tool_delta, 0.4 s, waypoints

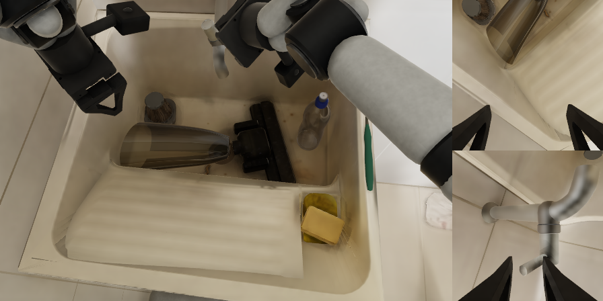R -19 408 408, -45 58 68, -68 27 -68, 28. L -212 424 291, 4 100 3, 64 0 -77, 69. Camera 811, -6 91 41, 100 6 0

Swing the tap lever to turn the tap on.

R500500500500500500499 L573449570505519489499
